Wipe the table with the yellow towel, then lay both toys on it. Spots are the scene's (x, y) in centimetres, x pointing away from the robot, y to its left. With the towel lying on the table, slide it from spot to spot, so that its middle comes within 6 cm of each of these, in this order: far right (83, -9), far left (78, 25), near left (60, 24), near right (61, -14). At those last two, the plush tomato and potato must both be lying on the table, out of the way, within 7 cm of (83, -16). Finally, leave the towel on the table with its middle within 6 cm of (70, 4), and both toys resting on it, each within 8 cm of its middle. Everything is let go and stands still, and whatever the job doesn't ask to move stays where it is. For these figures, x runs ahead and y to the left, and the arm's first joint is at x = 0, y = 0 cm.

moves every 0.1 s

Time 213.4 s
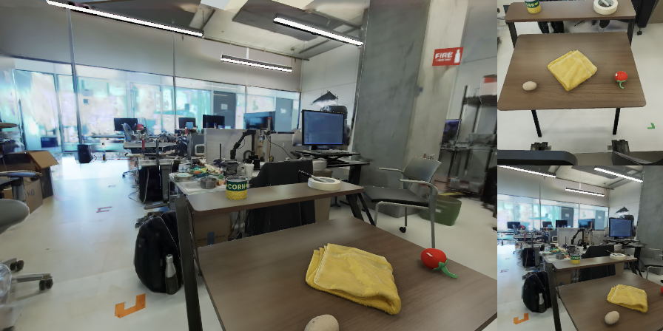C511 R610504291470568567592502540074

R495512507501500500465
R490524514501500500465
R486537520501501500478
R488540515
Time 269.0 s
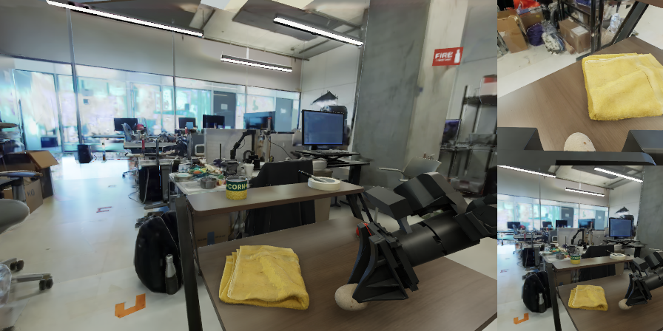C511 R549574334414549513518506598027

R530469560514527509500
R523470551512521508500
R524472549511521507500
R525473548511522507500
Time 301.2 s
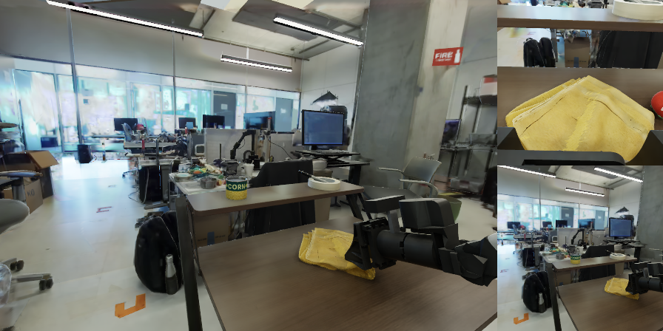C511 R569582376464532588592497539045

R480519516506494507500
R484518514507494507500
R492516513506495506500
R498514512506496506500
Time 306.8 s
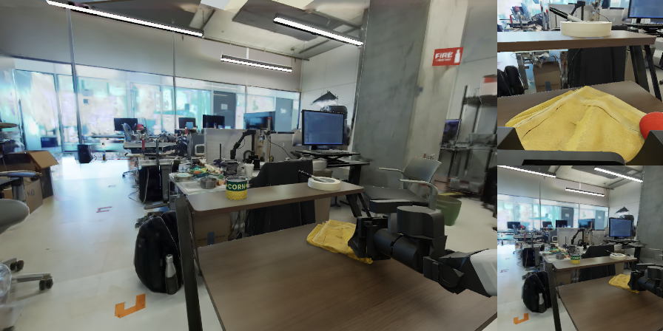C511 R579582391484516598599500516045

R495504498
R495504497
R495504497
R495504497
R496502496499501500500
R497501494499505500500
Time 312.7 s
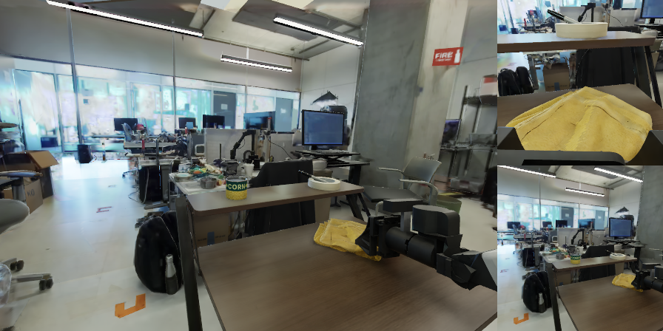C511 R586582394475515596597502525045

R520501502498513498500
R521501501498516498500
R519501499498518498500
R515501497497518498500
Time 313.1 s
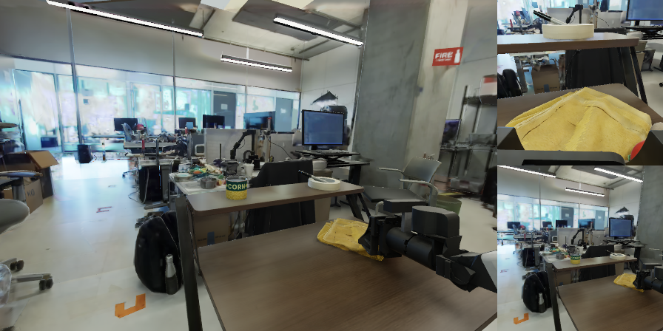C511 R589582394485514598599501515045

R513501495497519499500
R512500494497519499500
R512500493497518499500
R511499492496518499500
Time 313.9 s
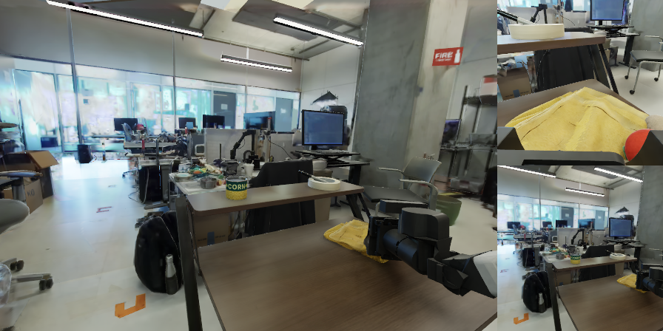C511 R592582392508514599600501491045

R505505493496506499500
R503505494496505499500
R503505495496504499500
R502504495496504499500
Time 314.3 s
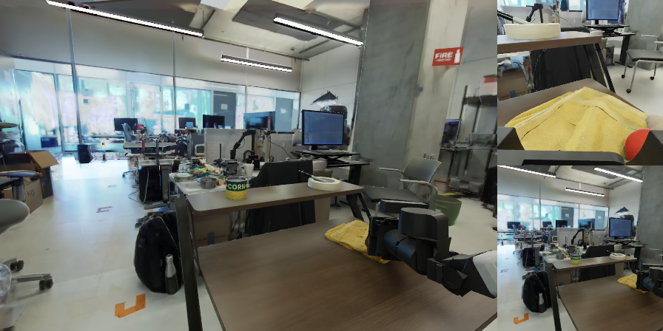C511 R593582392511514598599501489045

R502504495496503499500
R502505495496503499500
R501505495496503499500
R502505495496503499500
R496505494496502497500
R490505493496500496500
R484504491496499495500
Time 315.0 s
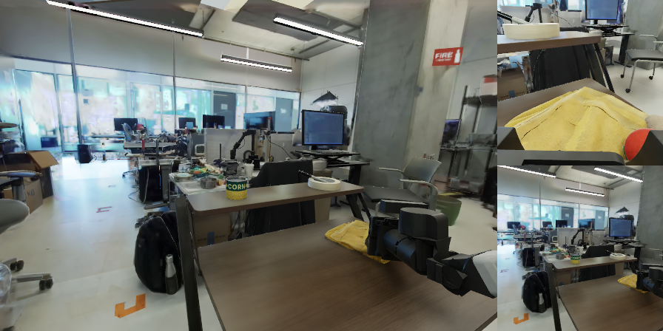C511 R593582391511514598599500489045

R481503491497499493500
R471501486497498494500
R460500482498496495500
R451498476498494497500
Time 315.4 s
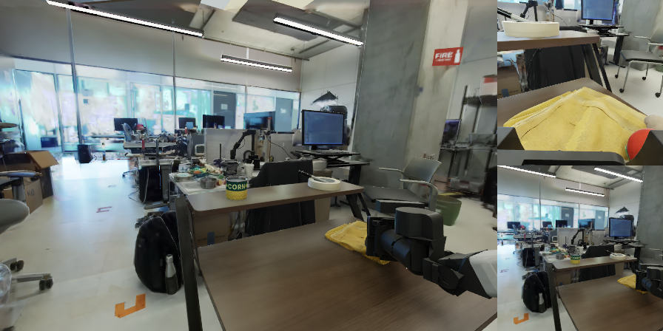C511 R592582390515514598599497485045

R445496472498492497500
R441496463494491498500
R440496457491491499500
R450496464492492499500
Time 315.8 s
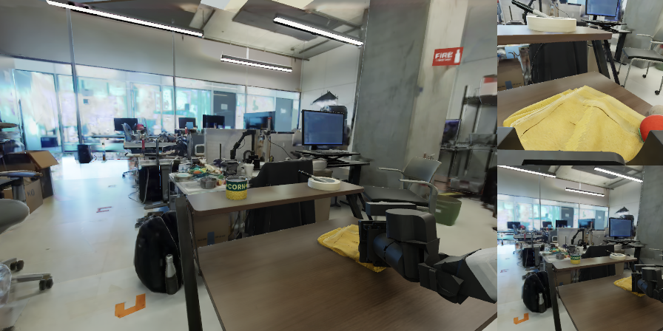C511 R582581381514518597599493487045

R455497462491493501500
R460497459490494502500
R468497465491494502500
R465498462490494502500
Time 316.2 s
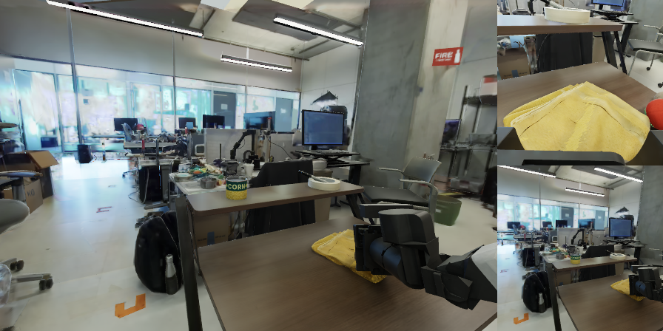C511 R576581373512525596599492489045

R463498458490495502500
R466497462491495502500
R463497458490494502500
R462499454488494502500
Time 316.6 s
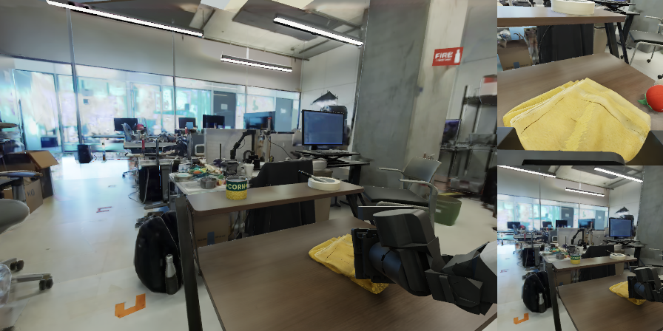C511 R572581364513531594599492489045

R467498460489494502500
R465503457489494502500
R465508454489494502500
R468509458489494502500
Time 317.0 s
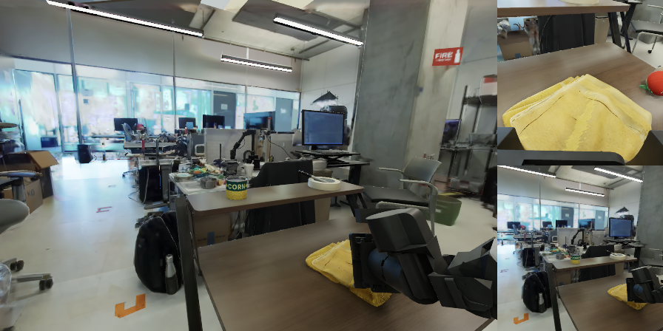C511 R567581356514537592599492489045

R471508466491493501500
R476508473492492501500
R479507478493492501500
R480507479493492501500
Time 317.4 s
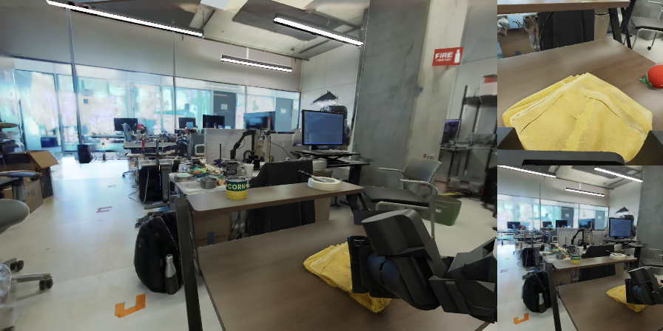C511 R565581353514538591599493488045

R477487485496491502500
R474468490499491504500
R472454493501491505500
R470442498504492507500
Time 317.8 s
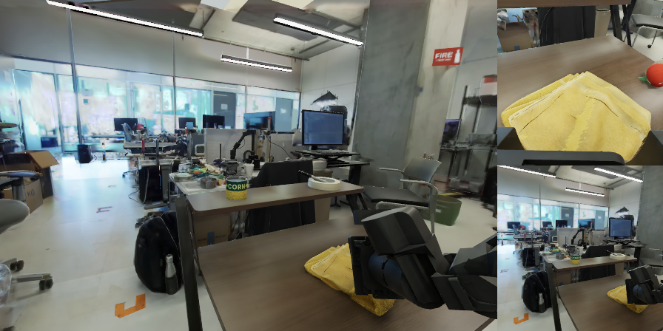C511 R566581351514541590599490489045

R469443501506492509500
R469444504508493510500
R468444506509493511500
R468444507509493511500
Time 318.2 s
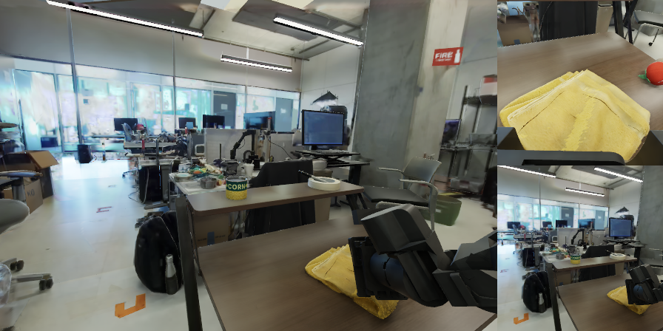C511 R566581350514544589599488491045

R468444508510493511500
R468444508510493512500
R470445509510494511500
R474446511510496511500
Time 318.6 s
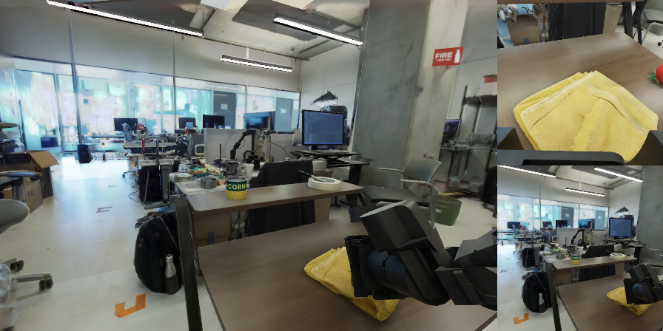C511 R561578348508545589599490496045

R483451514510499510500
R492461515509501508500
R498475513507502506500
R500489509505502503500
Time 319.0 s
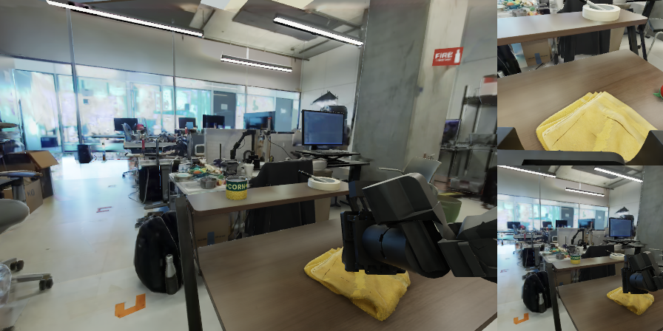C511 R557568350503539592600497498045

R501498505503502501500
R502500504
R502501503
R503502502
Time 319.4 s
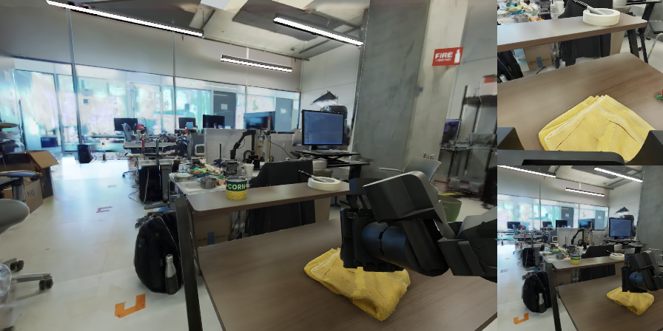C511 R556567350502537593600499498045

R503503502
R503503502
R503504501
R503506500
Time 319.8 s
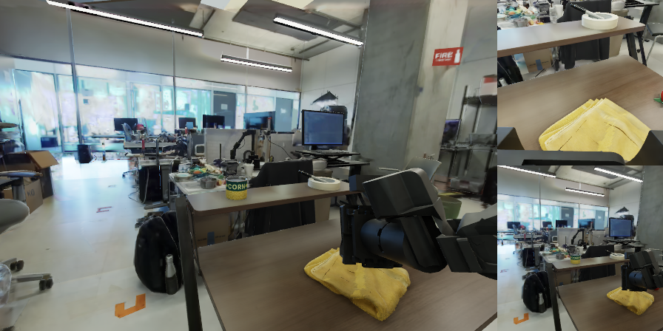C511 R556565351503536593600499497045

R503508499
R502508499
R502508499
R502508499
R502508498
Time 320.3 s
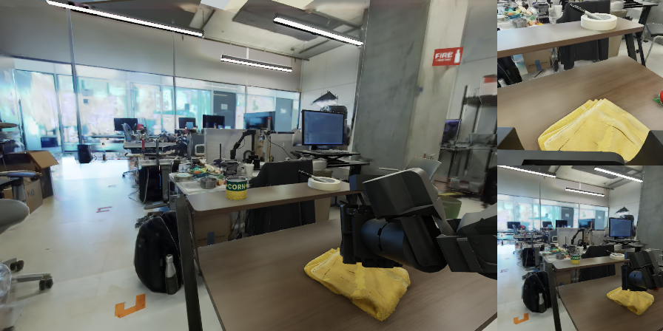C511 R556565351504536593600499496045

R515506504498501499528
R529502510499501499528
R539500514499501499517
R546500516499501500500
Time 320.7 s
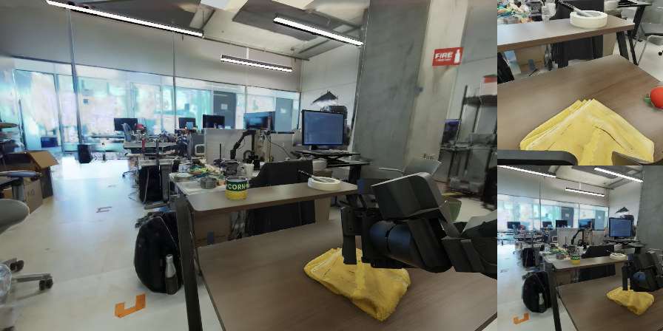C511 R562567354507536593600497494074

R544494516
R534484516502498503500
R527477516504497504500
R524471518505496505500
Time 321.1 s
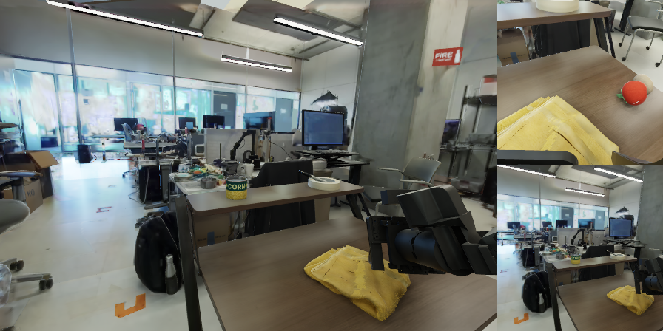C511 R580574359513540591599493488073

R523468518505496505500
R527468519505496505500
R530469520506497505500
R529471518505497504500
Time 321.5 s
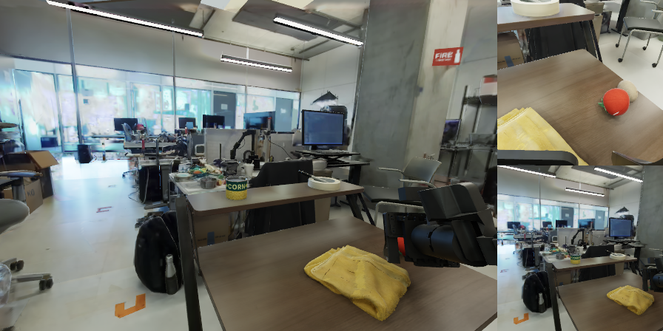C511 R594574365515539591599495486073

R528475516505497504500
R523478514505496503500
R518480511504495503500
R508480508504495503500
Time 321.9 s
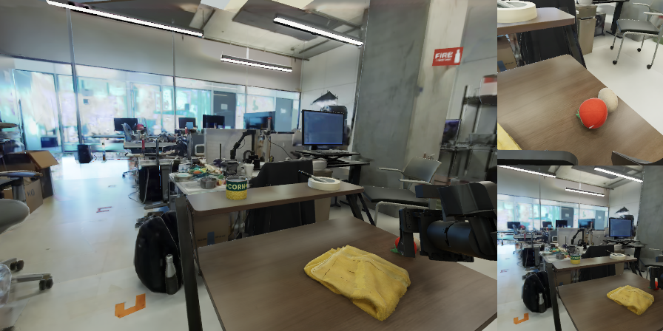C511 R604573369516537591599496484073

R504484505503495503500
R502487503503495503500
R503489502502495502500
R505492502501496502500
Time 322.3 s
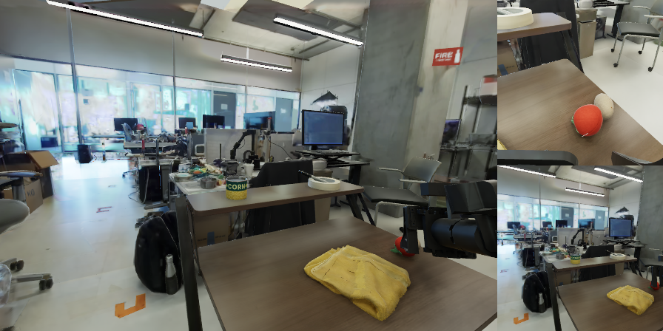C511 R607572371515535592599497485073

R506493501501496502500
R505495501501496502500
R504496500501496502500
R503498499500496502500
